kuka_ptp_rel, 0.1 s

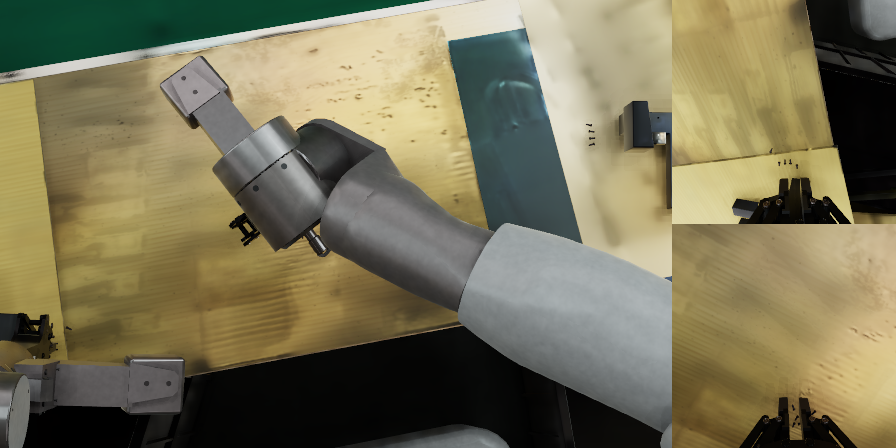R joints 66 2 -92 -48 115 55 -40, 488 23 20, 11 8 -99, 43 -90 -2, 10. L joints -91 52 128 -106 -13 37 -39, 386 261 46, 16 5 -99, -96 23 -14, 10. Camera 298 -6 968, 17 -3 -98, -19 -98 0

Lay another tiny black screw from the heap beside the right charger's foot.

R: PTP_REL {A1 -0.18, A2 1.14, A3 0.02, A4 -2.23, A5 0.87, A6 -0.71, A7 -2.00}
R: GRIP(10.2)
L: GRIP(10.1)
